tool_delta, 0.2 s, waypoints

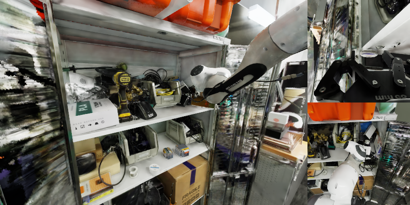R 392 196 804, 53 65 54, -73 2 68, 67. Camera 529, 0 22 98, 100 -1 0

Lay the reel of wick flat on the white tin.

R494503510497498500499
